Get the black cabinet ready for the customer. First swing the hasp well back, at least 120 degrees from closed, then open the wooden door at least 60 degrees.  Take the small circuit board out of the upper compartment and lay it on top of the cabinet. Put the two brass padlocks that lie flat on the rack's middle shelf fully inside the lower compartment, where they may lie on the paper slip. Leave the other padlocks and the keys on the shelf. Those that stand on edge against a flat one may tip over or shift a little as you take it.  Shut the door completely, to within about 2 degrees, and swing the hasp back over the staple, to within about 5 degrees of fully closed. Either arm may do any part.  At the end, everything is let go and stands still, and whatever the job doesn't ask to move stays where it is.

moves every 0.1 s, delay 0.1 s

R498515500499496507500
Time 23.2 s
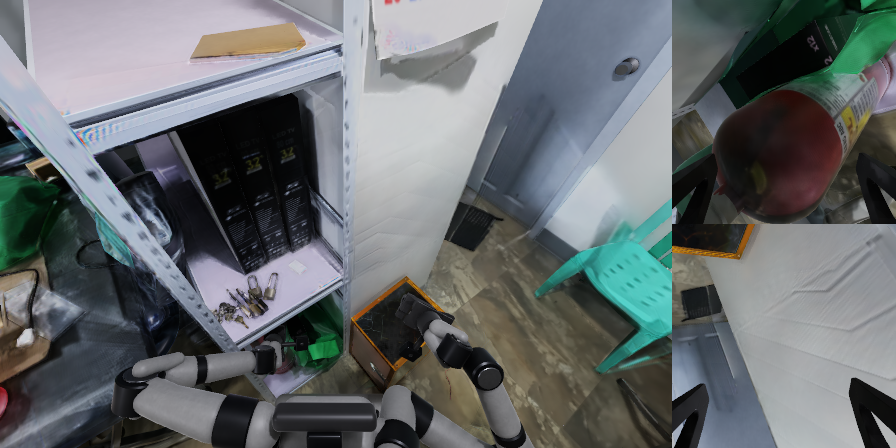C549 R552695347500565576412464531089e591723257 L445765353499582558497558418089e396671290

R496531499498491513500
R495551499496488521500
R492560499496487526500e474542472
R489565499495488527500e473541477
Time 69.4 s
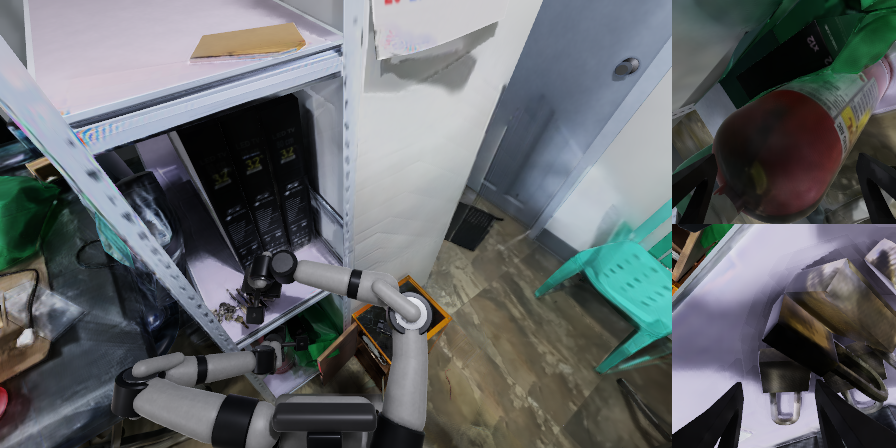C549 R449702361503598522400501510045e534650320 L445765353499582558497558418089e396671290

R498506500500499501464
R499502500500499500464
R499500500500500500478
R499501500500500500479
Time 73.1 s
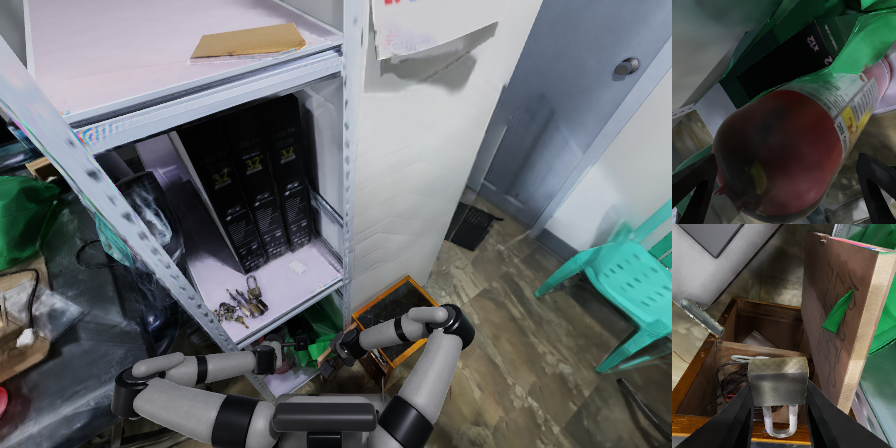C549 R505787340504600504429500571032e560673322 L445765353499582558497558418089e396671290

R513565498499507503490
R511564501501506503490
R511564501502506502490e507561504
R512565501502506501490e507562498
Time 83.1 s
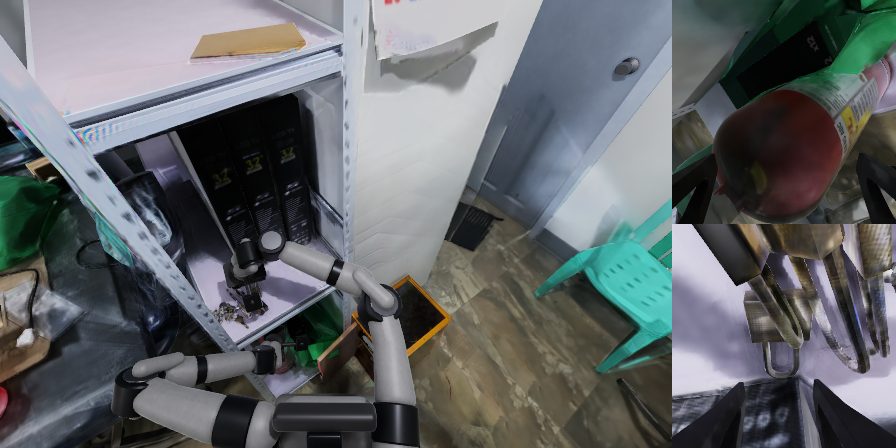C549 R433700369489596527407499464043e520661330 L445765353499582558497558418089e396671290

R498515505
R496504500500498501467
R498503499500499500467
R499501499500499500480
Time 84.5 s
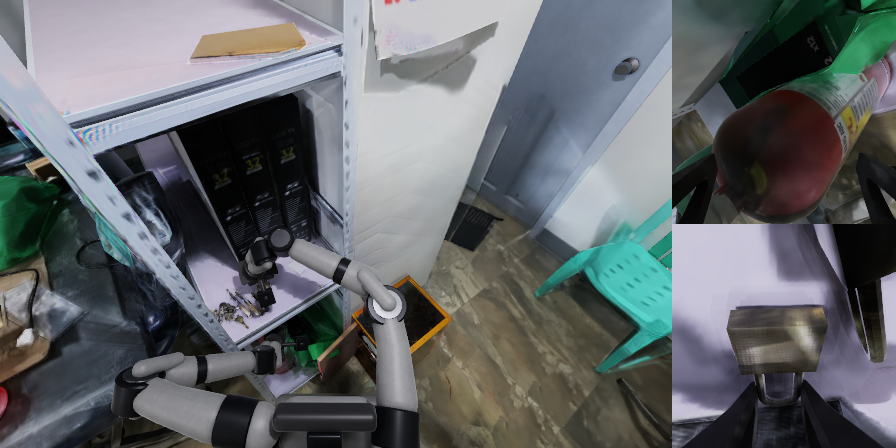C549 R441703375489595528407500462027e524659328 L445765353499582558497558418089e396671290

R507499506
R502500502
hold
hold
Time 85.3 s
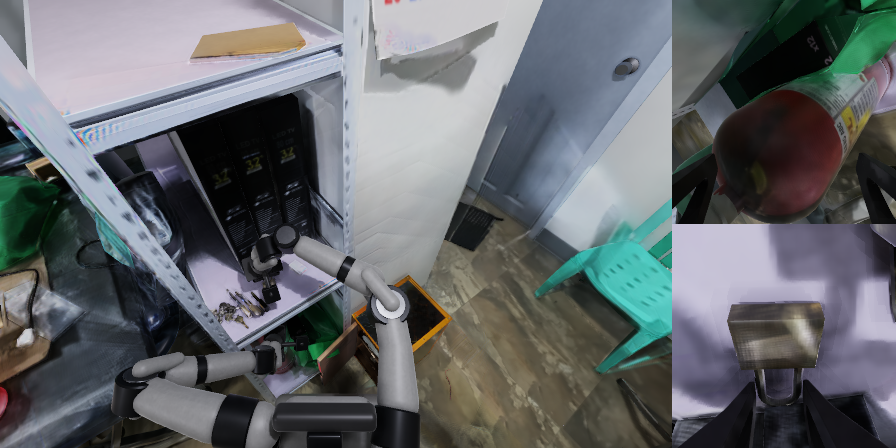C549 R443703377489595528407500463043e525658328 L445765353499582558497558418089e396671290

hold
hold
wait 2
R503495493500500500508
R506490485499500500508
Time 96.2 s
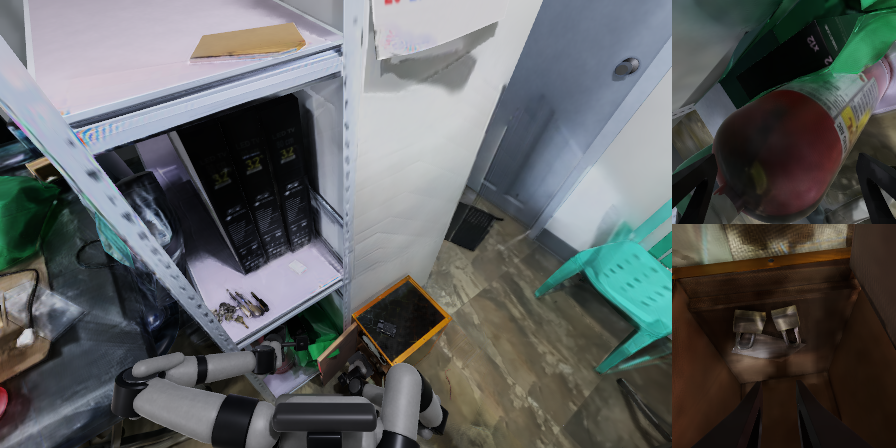C549 R526847354531589533441491580015e567753292 L445765353499582558497558418089e396671290

R494440491490482501494
R491441490491481500495
R488439494494481500500
R483440498496483501496e518469506
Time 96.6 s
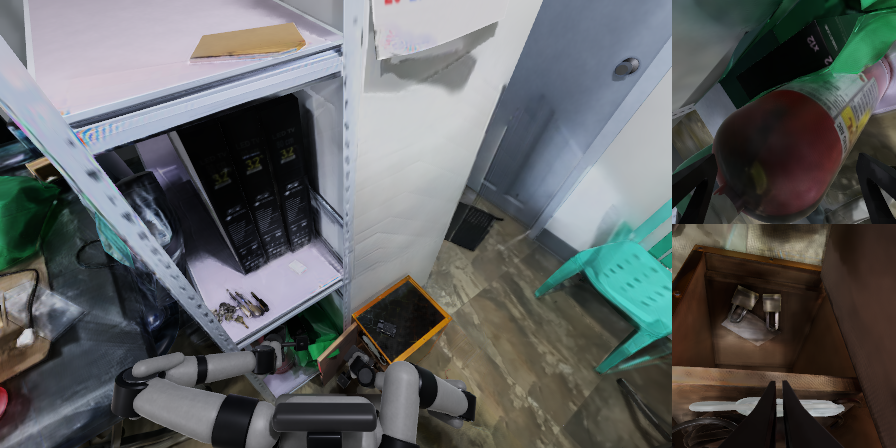C549 R520822350520594528422498562001e580737297 L445765353499582558497558418089e396671290

R479442498496484501500e512475507
R474443498496486501500
R473443501497487501500
R467447504497487501500
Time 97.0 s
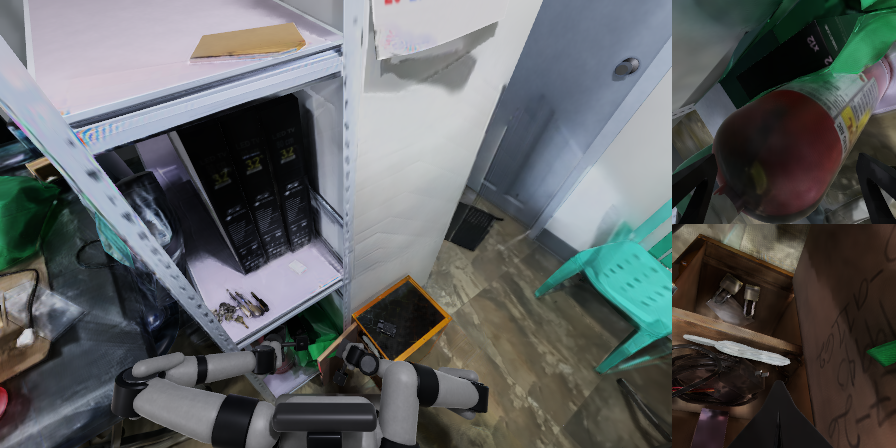C549 R510800349513596525411500545000e583728302 L445765353499582558497558418089e396671290

R463451508497487501500
R454470524499492502500e472499539
R449489537501497502500e459508543
R465512527
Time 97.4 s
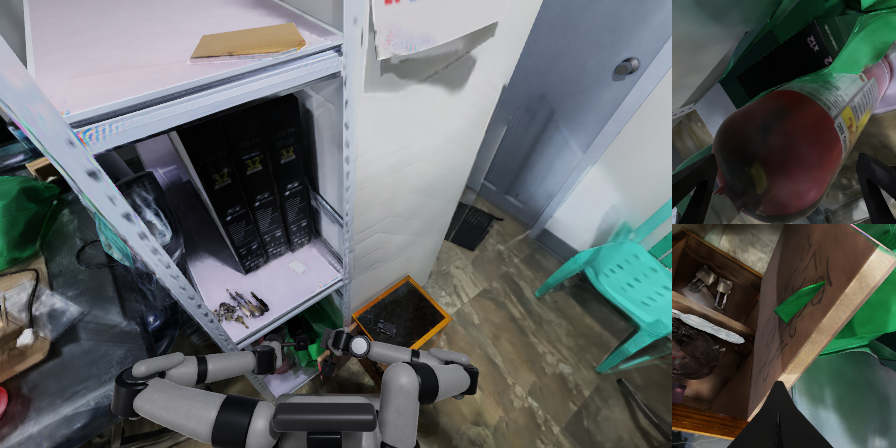C549 R494788357509597524406501534000e577727311 L445765353499582558497558418089e396671290

R477523508
R495528496
R502526490e499499500
R506513490e504490501
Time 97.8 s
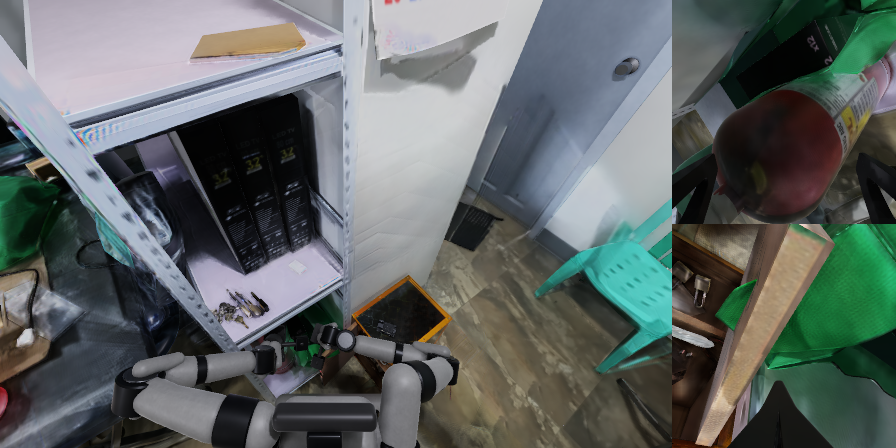C549 R488798356508597523406499533000e571730316 L445765353499582558497558418089e396671290

R511505493
R514501493503503499500
R512500488504504499500
R517503478505509497500
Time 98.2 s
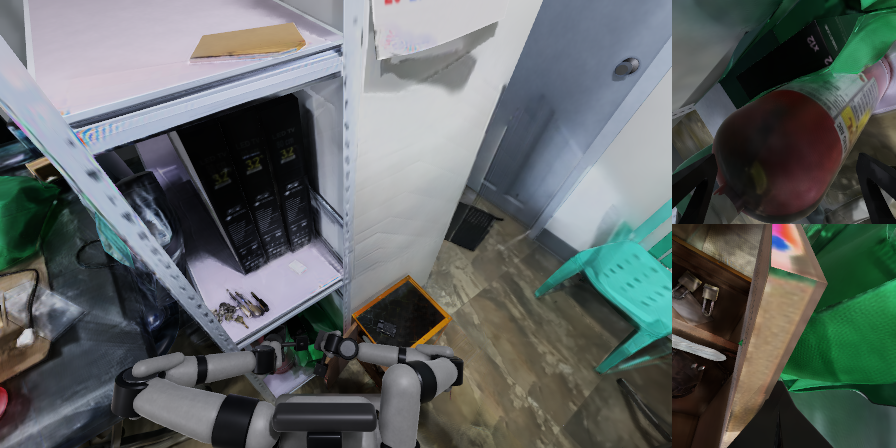C549 R493798353510596526407500536000e573728314 L445765353499582558497558418089e396671290

R524505474508514496500e508497490
R533508467507516495500e510495488
R541506471508516494500
R545503482509517494500
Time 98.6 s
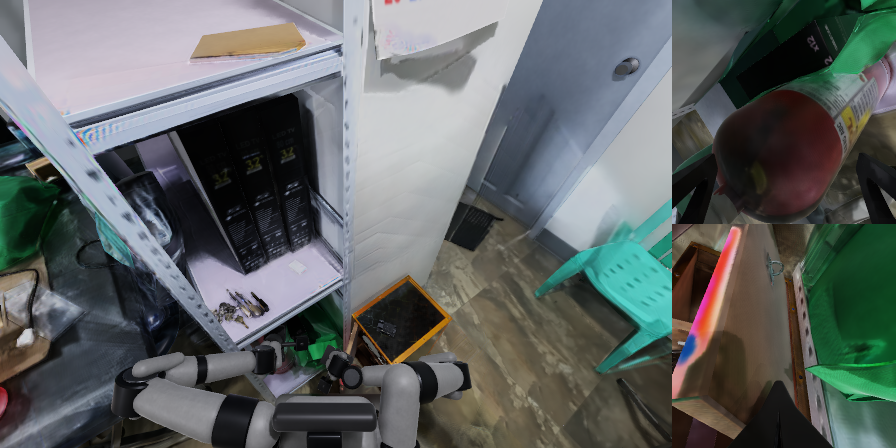C549 R505801342523591535416500555000e577727309 L445765353499582558497558418089e396671290

R547505484508516494500
R547507487506515494500
R548507493505514493500
R544507500504512493500e508490494
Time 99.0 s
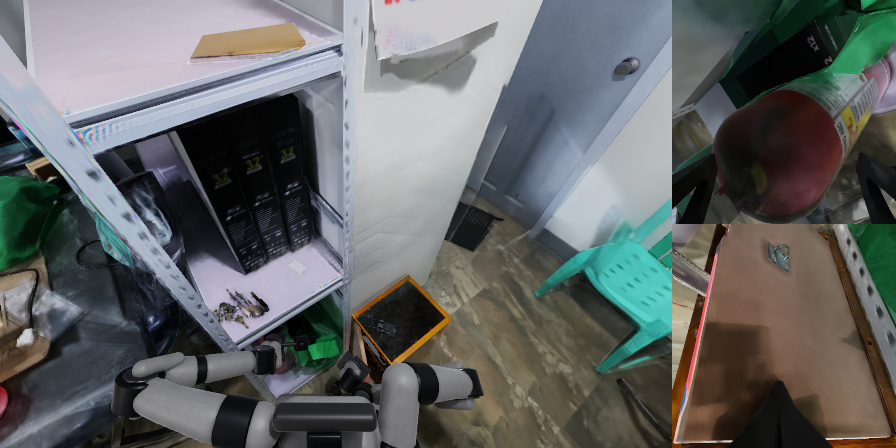C549 R522801339537585538430498571000e581725304 L445765353499582558497558418089e396671290

R539506503503510494500e506491496
R527504503502506496500
R520502505502504498500
R516502506502503499500
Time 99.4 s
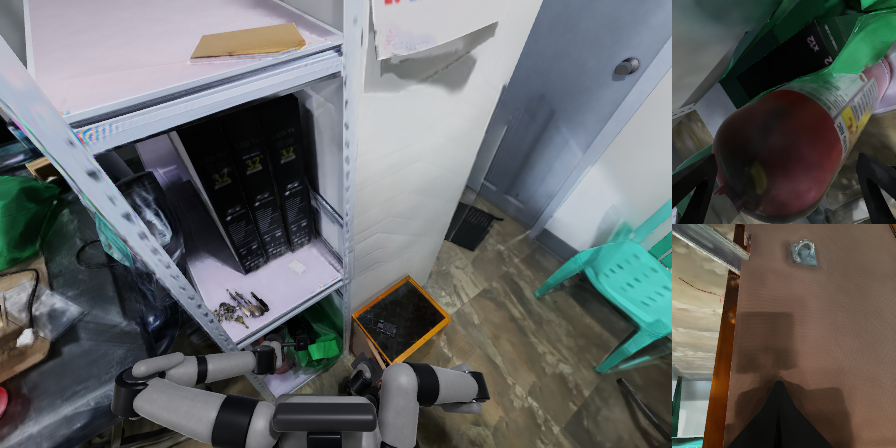C549 R533804338545582536437501577000e584723302 L445765353499582558497558418089e396671290

R516502507502502498500
R515503506
R514503507501502499500
R510501506
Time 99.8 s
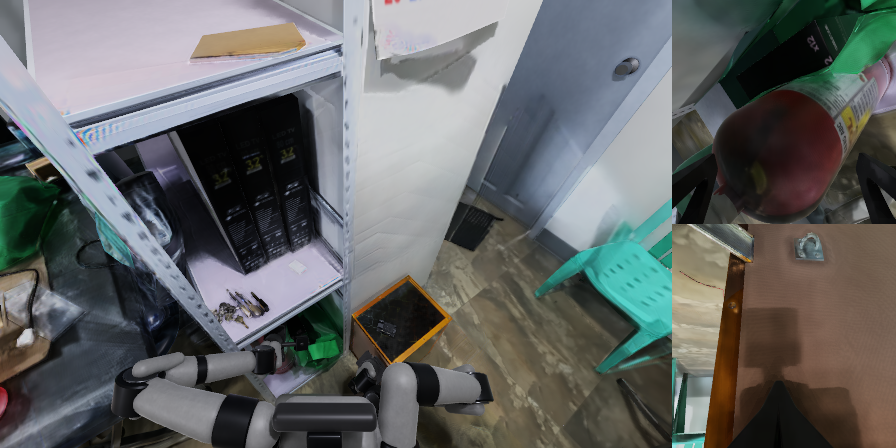C549 R538805340547581536439500579000e585722301 L445765353499582558497558418089e396671290

R505501502
R504501501
R504501501
R503501501
R503500501
R504500501
R504500501
R503500501
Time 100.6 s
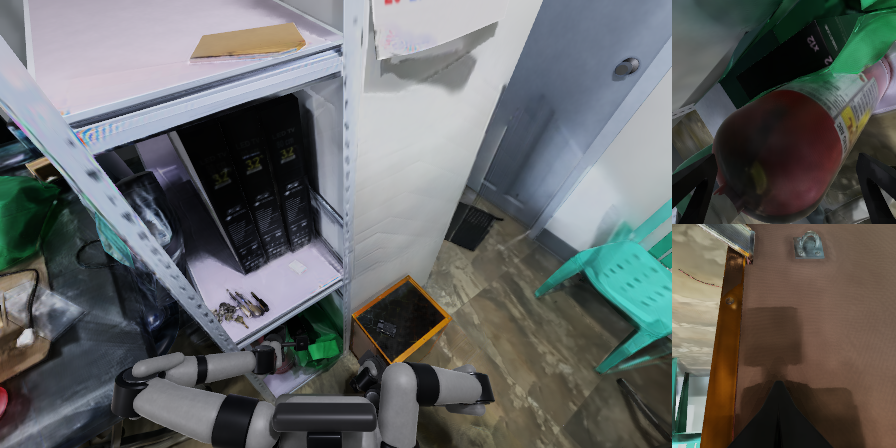C549 R538805341547581536439500579000e585721301 L445765353499582558497558418089e396671290

R503500501
R503500501
R503500501
R503500501
R501507488496505505500
R500513476492510511500
R508525463490510513500
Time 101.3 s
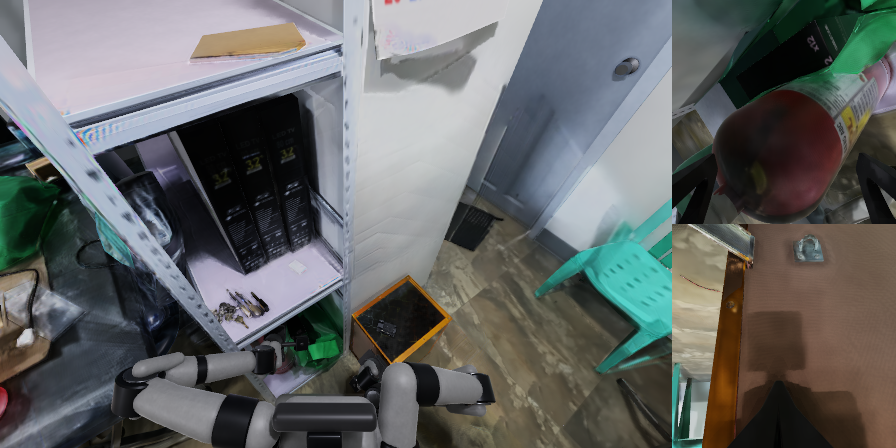C549 R540807339543585531444499583000e587721298 L445765353499582558497558418089e396671290

R513535453489508514500
R517539451490506513500
R518539455492505512500
R510540467494502509500
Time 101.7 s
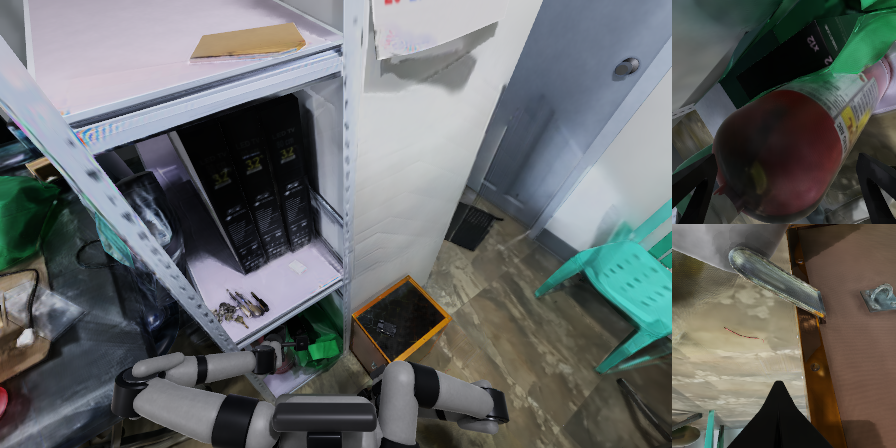C549 R548822323530594517453499588000e590721290 L445765353499582558497558418089e396671290

R503541479496501505500
R489535493498500504500
R475529499498499505500
R464516505499499505500
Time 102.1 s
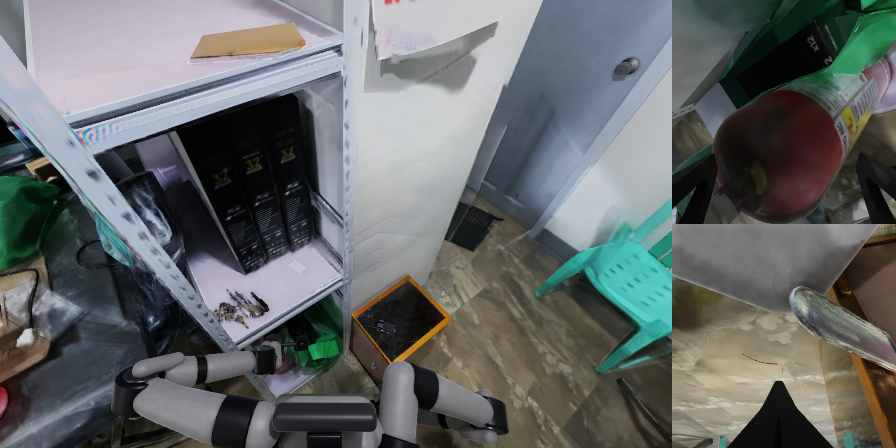C549 R550836319528595513454501589000e589726287 L445765353499582558497558418089e396671290

R460505508499499504500
R459500513499500501500
R463499520502500499500
R466498523505499494500e475529511
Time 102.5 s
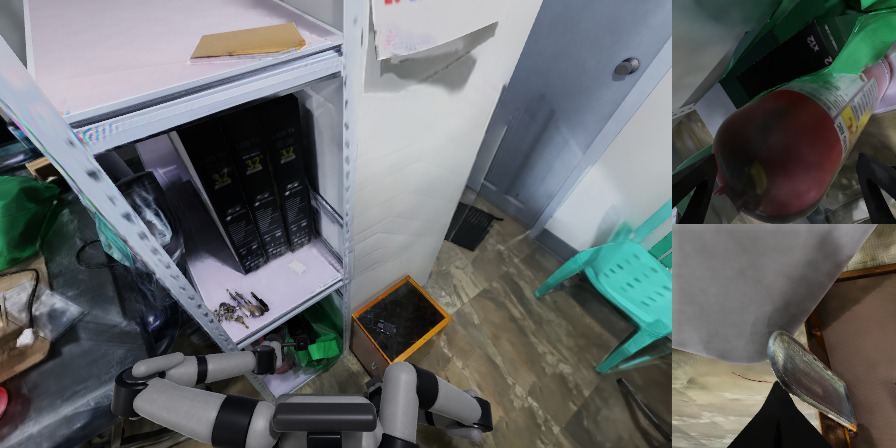C549 R538838323528595512455502589000e583736290 L445765353499582558497558418089e396671290

R469497527507499490500e470530514
R474499528507499489500
R480499529507499488500
R493497531507499491500
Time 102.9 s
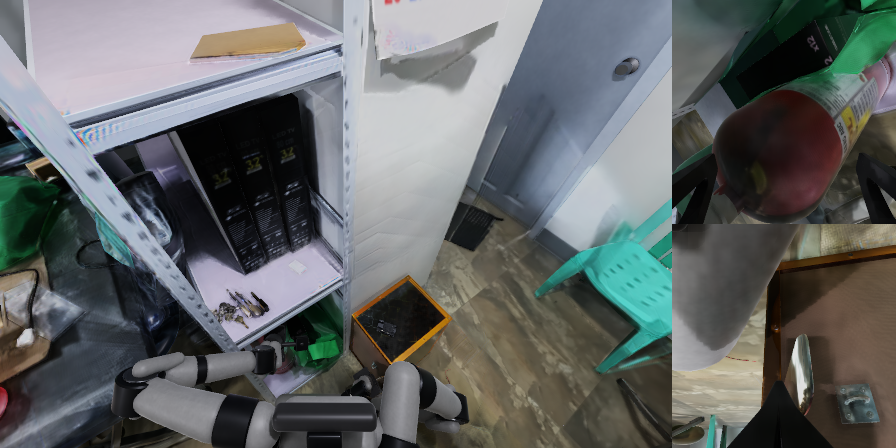C549 R533839333546587521454503589000e574745295 L445765353499582558497558418089e396671290

R499497526505499495500
R504499517503499497500
R505501512
R502501508
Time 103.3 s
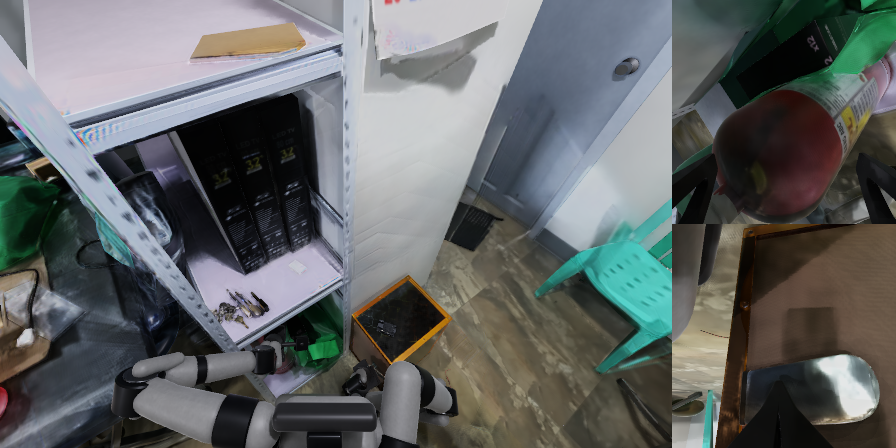C549 R535839340551583525455501589000e570747298 L445765353499582558497558418089e396671290

R503502508501499500500
R501501504
R499500503
R499500503
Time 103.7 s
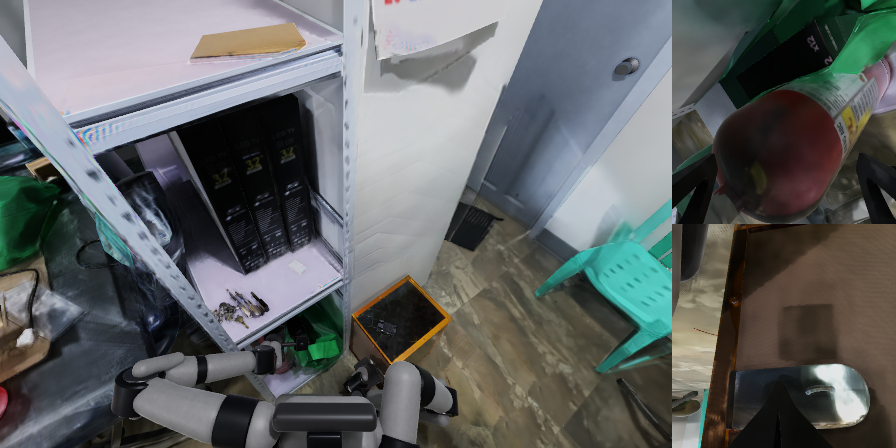C549 R536840341551582526454501589000e570747298 L445765353499582558497558418089e396671290

R499500502
R499500503
R499500502
R499500502
R499499502
R499499502
R499499502
R499499502
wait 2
R502500503
R504500504
R504499504
R504498503
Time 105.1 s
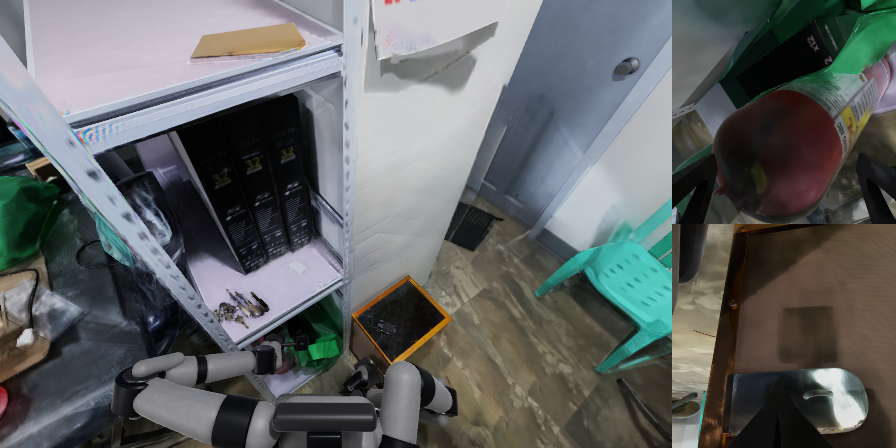C549 R536840342550583525454501589000e570746299 L445765353499582558497558418089e396671290

R504498503
R504498503
R504498503
R504498503
R504498503
R504498503
R504498503
R504498503
R504498503
R504498503
R504498503
R492487501501501500529
R479476500500502500529
R467467502501502502540
R460467501501502504534
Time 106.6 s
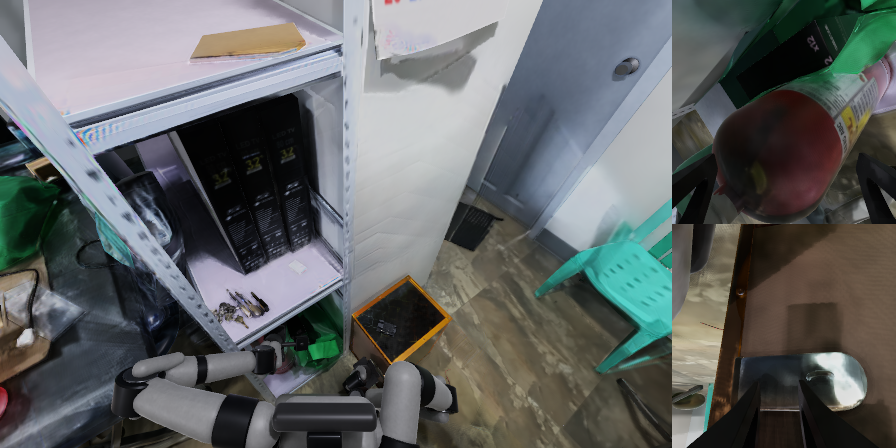C549 R533833343553582524457501590036e569745301 L445765353499582558497558418089e396671290

R473482496500501503522
R487495494499500502508e494498508
R495500495e497497505
R497500496
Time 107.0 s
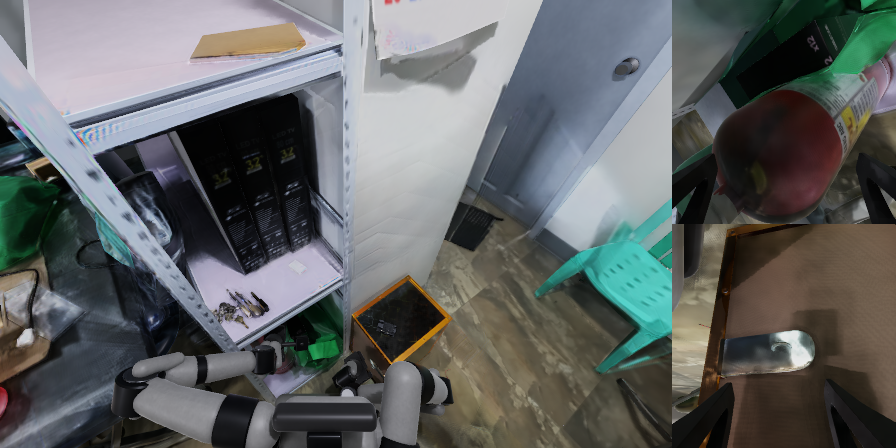C549 R527828342551583524458500591057e567744304 L445765353499582558497558418089e396671290

R494500496
R494500496
R496500496
R498500497
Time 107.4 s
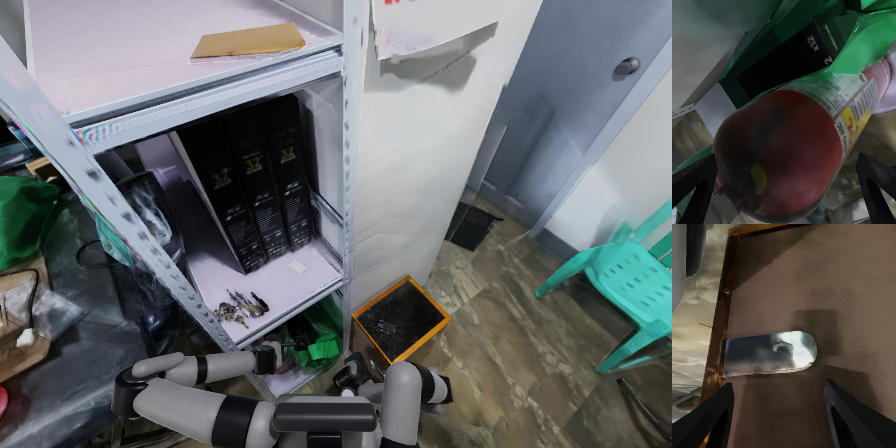C549 R526828343551583524457500591057e567744305 L445765353499582558497558418089e396671290

R499500498
R499500498
hold
hold
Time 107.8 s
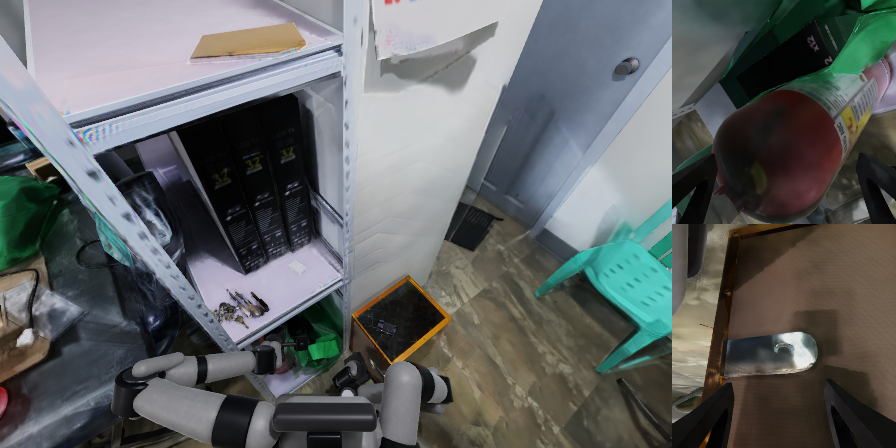C549 R526828342551583524457500590057e567744305 L445765353499582558497558418089e396671290

hold
hold
hold
hold
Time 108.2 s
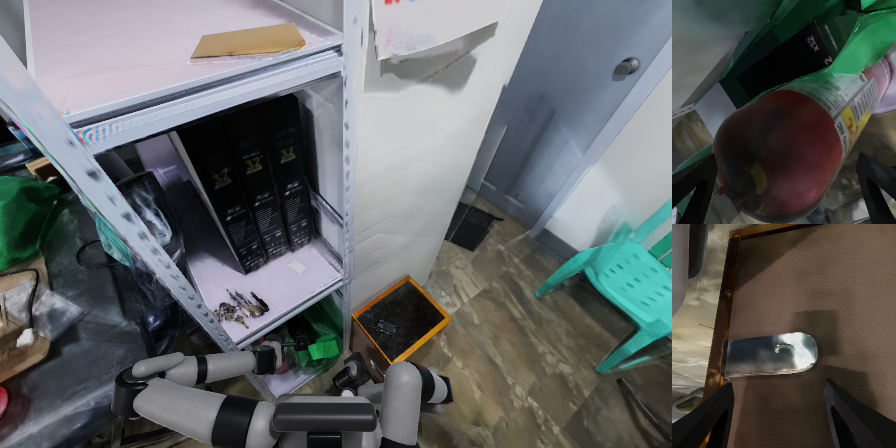C549 R526828342551583524457500590057e567744305 L445765353499582558497558418089e396671290

hold
hold
hold
hold
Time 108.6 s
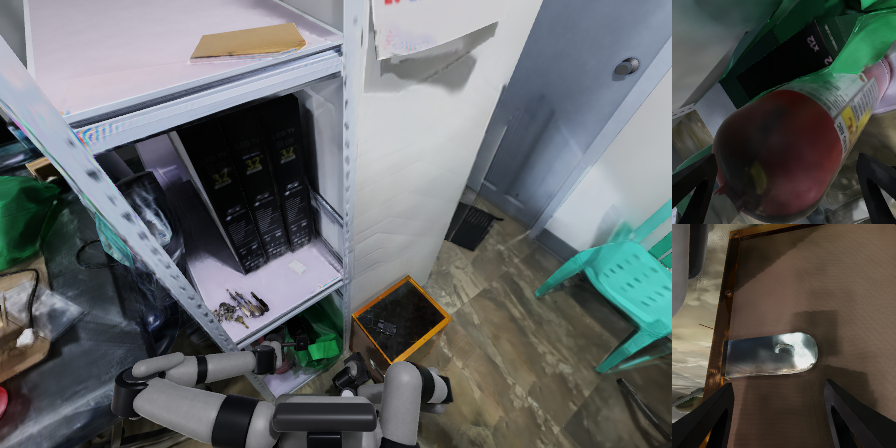C549 R526828342551583524457500590057e567744305 L445765353499582558497558418089e396671290

done
